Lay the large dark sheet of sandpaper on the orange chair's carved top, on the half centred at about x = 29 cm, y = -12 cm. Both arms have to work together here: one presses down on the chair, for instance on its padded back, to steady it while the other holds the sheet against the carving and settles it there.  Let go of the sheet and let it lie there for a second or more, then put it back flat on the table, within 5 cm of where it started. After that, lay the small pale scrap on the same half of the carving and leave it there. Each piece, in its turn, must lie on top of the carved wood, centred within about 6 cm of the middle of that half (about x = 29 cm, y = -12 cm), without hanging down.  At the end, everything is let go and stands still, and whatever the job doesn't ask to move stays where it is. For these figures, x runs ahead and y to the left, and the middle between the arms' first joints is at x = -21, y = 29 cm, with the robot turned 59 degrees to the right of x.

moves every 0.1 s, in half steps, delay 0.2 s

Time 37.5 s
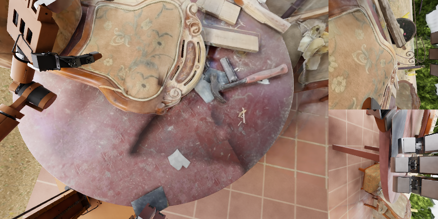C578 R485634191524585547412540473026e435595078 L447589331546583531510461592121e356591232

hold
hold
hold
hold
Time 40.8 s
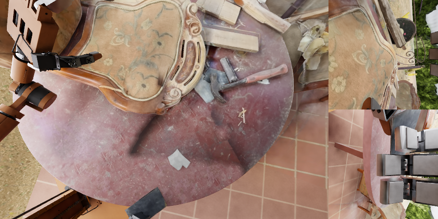C578 R484625195525587542419543461000e438593071 L447589331546583531510461592121e356591232

R502500500498472494500
R500500500496468494500
R502500502496466494500
R504500502496466492500
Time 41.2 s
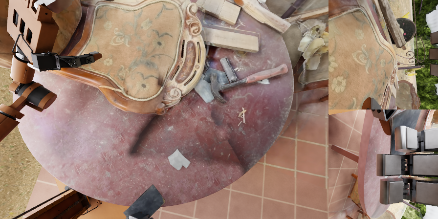C578 R484625195520587545428545446000e449596070 L447589331546583531510461592121e356591232

R504500502496466492500
R504502502496466492500
R504502500498466492500
R504502500498466492500
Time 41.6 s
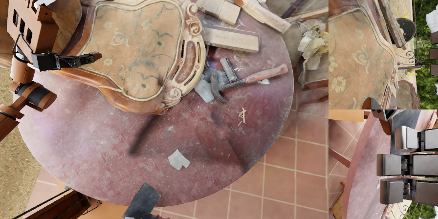C578 R483625196512587547447546429000e465598073 L447589331546583531510461592121e356591232

R504504500496466494500
R502504502496466494500
R504504502498466492500
R504506500498466492500
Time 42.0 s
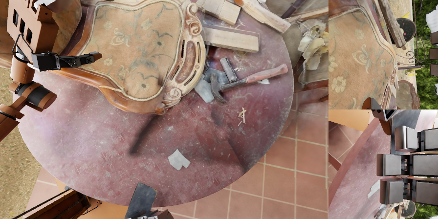C578 R483626195504588547469546417000e481599082 L447589331546583531510461592121e356591232

R506508500498478494500
R506508502500490496500
R500510500500494498500
R500508500500494498500
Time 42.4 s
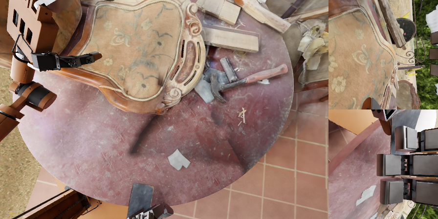C578 R484628196499588547488546412000e492597092 L447589331546583531510461592121e356591232

R502508498500494498500
R502506498
R502506498498496498500
R502506500
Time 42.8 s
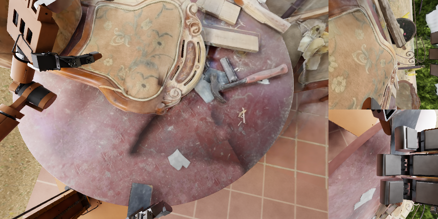C578 R483630195498588547492547412000e493597095 L447589331546583531510461592121e356591232

R502504500500496498500
R500504498
R502504498500496500500
R502504498
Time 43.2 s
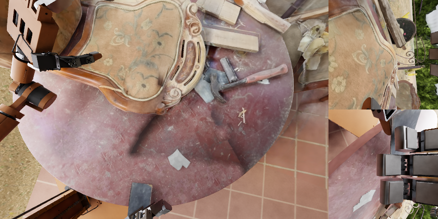C578 R483631196498588547494547412000e495596097 L447589331546583531510461592121e356591232

R502504500498498498500
R500506500498496498500
R500506498
R502504498
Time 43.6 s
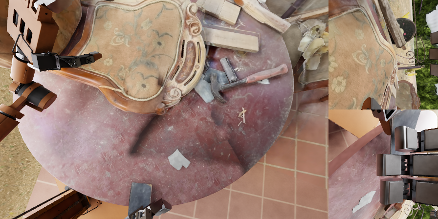C578 R483632196497588547496546412000e496596099 L447589331546583531510461592121e356591232

R502504498500496500500
R502504498
hold
hold
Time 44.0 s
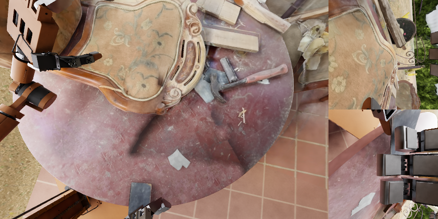C578 R483633196496588547498547412000e497596100 L447589331546583531510461592121e356591232

hold
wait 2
R500498498500500500514
R500496496502500502512
R502498494504500506515
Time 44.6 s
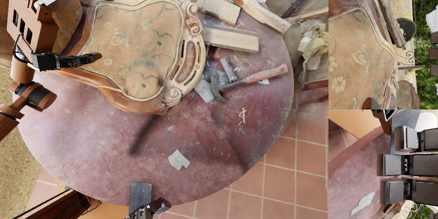C578 R484633196496588547499547412004e497596101 L447589331546583531510461592121e356591232

R500498494506500506511
R502498496
R500500498502498502512
R500504496502500504513
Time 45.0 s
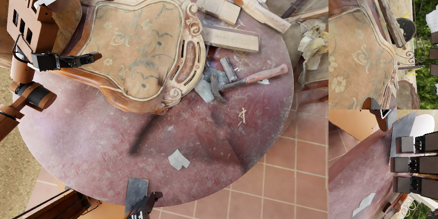C578 R484633194494587549498548413025e497595102 L447589331546583531510461592121e356591232

hold
R500502500500500500514
R500504500500500500514
R498504498
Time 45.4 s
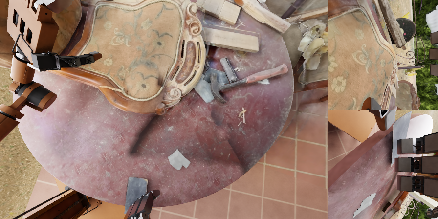C578 R484634194492587549497549413042e497595103 L447589331546583531510461592121e356591232

R498502498
R498502500500500500516
R496504502500500498516
R496504502
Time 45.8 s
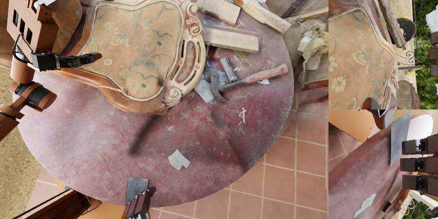C578 R484634194492587549496549413056e497595104 L447589331546583531510461592121e356591232

R498502500498500498500
R496500500496500496514
R496500500496500496513
R496500500496500496500
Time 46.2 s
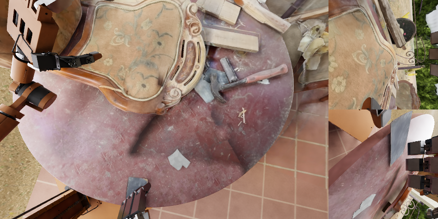C578 R483634194494587549497549413071e497595103 L447589331546583531510461592121e356591232

hold
hold
hold
hold
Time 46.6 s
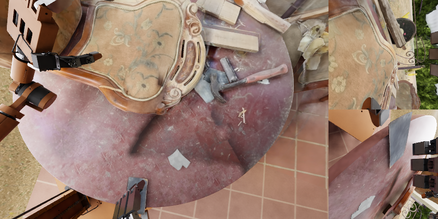C578 R482635194495588547499547412078e496596101 L447589331546583531510461592121e356591232

hold
R500500496500504502500
R500500494500508502500
R499502490500520506500
R499502488498528508500
R499504486497532510500
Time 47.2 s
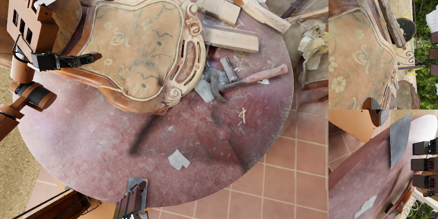C578 R482635193497588547494547412078e493597097 L447589331546583531510461592121e356591232

R495506484497532512500
R497504486499532510500
R497502490501534510500
R493502490501534510495
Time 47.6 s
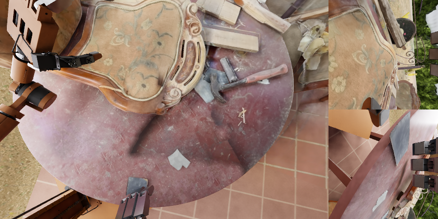C578 R482635191501589546470545416078e481599083 L447589331546583531510461592121e356591232

R489504487503532510495
R489506489503532512500
R488502493503534512500
R488502493503534510500
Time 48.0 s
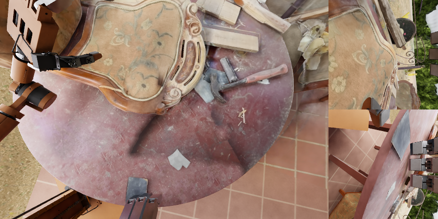C578 R481636189507588547447544427072e466598074 L447589331546583531510461592121e356591232

R488502495503532510500
R488502497505532510496
R490500499506532508500
R492498502506532506500
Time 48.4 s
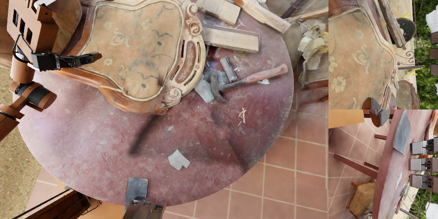C578 R479636188513587548428541445070e451596070 L447589331546583531510461592121e356591232

R494498502508534506500
R496498506506522506500
R498498508502508504500
R500498508502506500500
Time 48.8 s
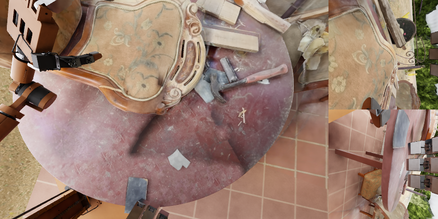C578 R478636188521585548415540465068e438594073 L447589331546583531510461592121e356591232

R502498506502506500500
R500498508
R500498506500504500500
R502498504
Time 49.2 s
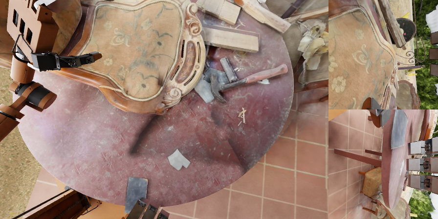C578 R478635190522585548413540469068e435594075 L447589331546583531510461592121e356591232

R500500504
R500500504
R502498506
R502498506
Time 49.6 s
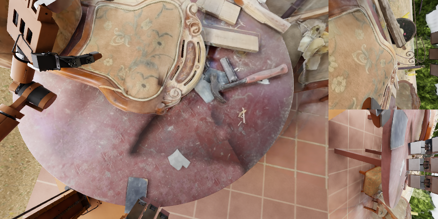C578 R478635190523585547413539471068e434594076 L447589331546583531510461592121e356591232

R500500504
R500500504
R502498504
R502498506
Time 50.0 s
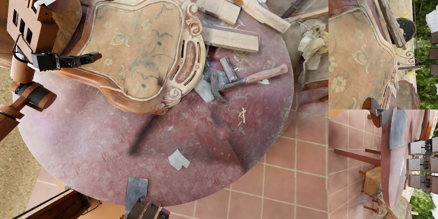C578 R478635191523585547413539471068e434594077 L447589331546583531510461592121e356591232

R500500506
hold
hold
hold
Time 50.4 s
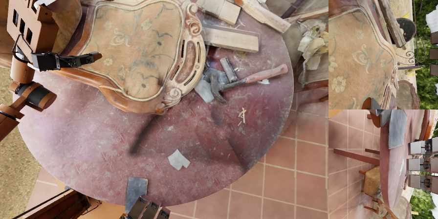C578 R479635192523585547412539472068e434594077 L447589331546583531510461592121e356591232

hold
hold
R500500500500500500489
R500500500500500500489
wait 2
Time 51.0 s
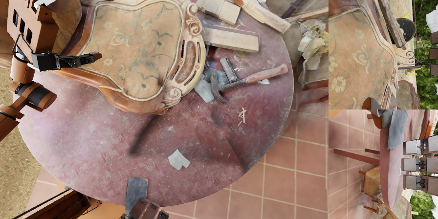C578 R479635192523585547412539471056e434594077 L447589331546583531510461592121e356591232

hold
hold
hold
R500500500500500500487
R500500500500500500487
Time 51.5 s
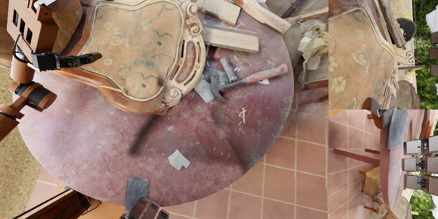C578 R479635192523585547412539471056e434594077 L447589331546583531510461592121e356591232

hold
hold
hold
hold
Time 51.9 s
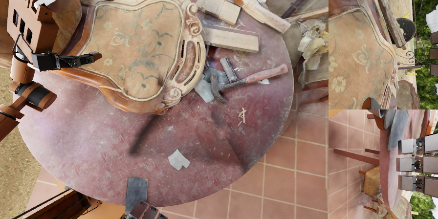C578 R479635192523585547412539472042e434594077 L447589331546583531510461592121e356591232

hold
R502500500500500500487
R502500500500500500487
hold
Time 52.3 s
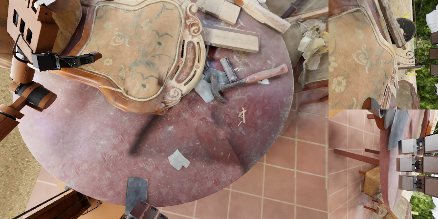C578 R479635192523585547413539472034e434594077 L447589331546583531510461592121e356591232

hold
hold
hold
hold
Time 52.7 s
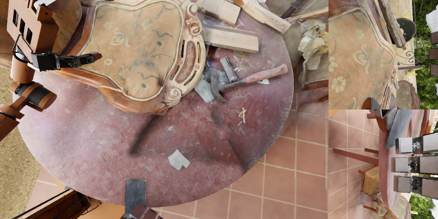C578 R479635192523585547413540472028e434594077 L447589331546583531510461592121e356591232

R500500500500500500487
R500500500500500500487
hold
hold
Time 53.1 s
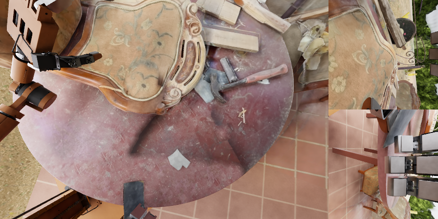C578 R479634193523585548413540472014e434594078 L447589331546583531510461592121e356591232

hold
hold
hold
R500500500500500500487
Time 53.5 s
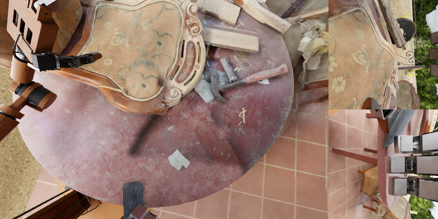C578 R479634193523585548413540472015e434594078 L447589331546583531510461592121e356591232

R498500500500500500487
hold
hold
hold
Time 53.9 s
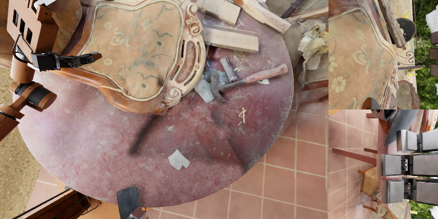C578 R479634193523585548413540472000e434594078 L447589331546583531510461592121e356591232

hold
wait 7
R502492502 L506506500496500506487
R502482506498500498500 L514512499493500510487
R502478508496502498500 L514514501493500512493
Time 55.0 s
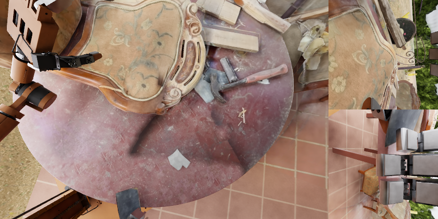C578 R479634193523585547413540472000e434594077 L447589331546584530510461592113e356591232

R501476510494502498500 L512510501493502510489
R503476510494500498500 L512512501493500510500
R503476510496500498500 L512512499493500510500
R502480506498502498500 L508510498496500508500
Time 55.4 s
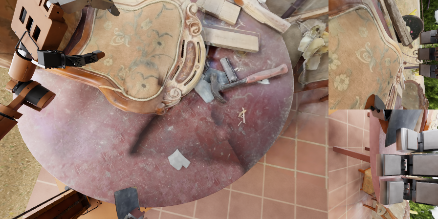C578 R479629195525586545413540471000e431592075 L450592331539588526513467594099e355591232

R503484510496500498500 L506508500496500508490
R507484518 L508510500496500508490
R509484521496500498500 L510512501496500508500
R509482521494500498500 L510510501494502508500e481504513
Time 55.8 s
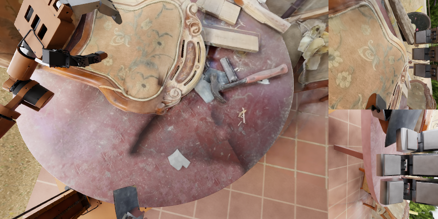C578 R480626197526587542414540470000e430591074 L452594331534591522514472595088e355591232

R507482520 L508510500494500508500e477506515
R505490512498500498500 L504506500498500506500
R507492512496500498500 L504506500498500506491
R511490519 L506506498496500506491
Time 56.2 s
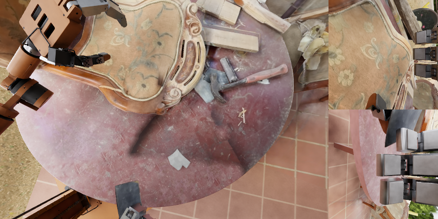C578 R482622201527588540414541469000e431592074 L454596331529594519516476596088e352592234

R515490523498498500500 L506508500496500506500
R515490523496498500500 L506510500496500506500
R513490523 L506510500496502508500
R513490523496500500500 L508508500496502508500e481506519
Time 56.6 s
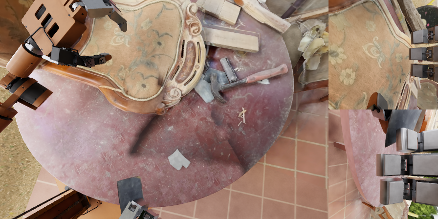C578 R484620205527589538415540467000e432593076 L455598331525596516517480596078e351592235

R511492519 L506506500
R513492519498498498500 L504506500498500504490
R513492521 L504508500496500506490
R515492523498500498500 L504508500496500506500
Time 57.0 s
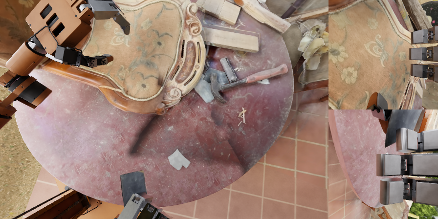C578 R486618209527589536415540466000e435595078 L456599331521597513519483597072e348593238

R515492523496500500500 L506506500498500506500
R515492523 L506508500498500506500
R517494523498498500500 L504508500498500506500
R517494523496498500500 L504508500496500506500e537498482
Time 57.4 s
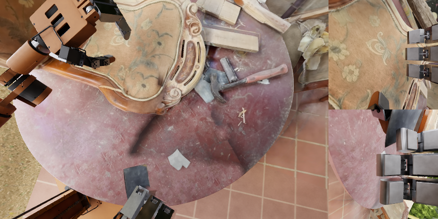C578 R489617214528590534415540464000e438596080 L457601330517598509520487597068e348594239

R513494517 L504506502498500506500e535498484
R511496517 L504506502500500506493
R513494523498500498500 L504506500498500504493
R515494525 L504508500498500504500
